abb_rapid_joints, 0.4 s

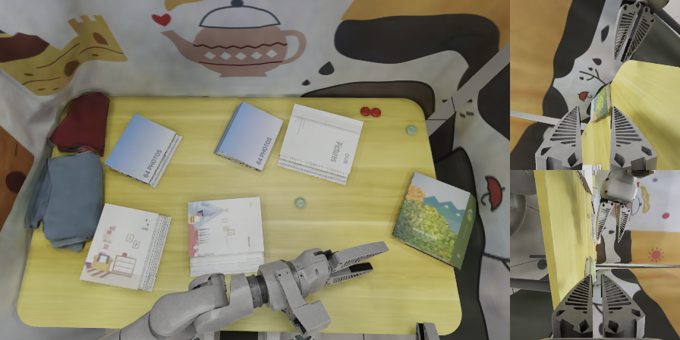R joints -155 -1 21 -120 -73 14 -42, 187 -377 81, 98 -8 -16, 16 -2 99, 20. L joints 64 31 57 -116 47 -7 -19, 323 -276 109, 26 -94 -22, -42 9 -90, 73. Camera 278 -47 780, 33 2 -94, 2 -100 -2
T_ROB_R: MoveAbsJ [-154.7,-1.5,21.1,-120.3,-73.4,14.3,-41.9], vmax, fine, tool0;
T_ROB_R: g_MoveTo 20.3;
T_ROB_L: MoveAbsJ [64.0,30.6,57.0,-116.2,46.7,-7.3,-19.3], vmax, fine, tool0;
T_ROB_L: g_MoveTo 73.2;

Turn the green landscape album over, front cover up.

T_ROB_R: MoveAbsJ [-154.7,-1.4,21.2,-120.3,-73.5,14.3,-41.9], vmax, fine, tool0;
T_ROB_R: g_MoveTo 21.3;
T_ROB_L: MoveAbsJ [61.6,25.4,59.2,-112.8,50.7,-5.4,-20.6], vmax, fine, tool0;
T_ROB_L: g_MoveTo 74.1;
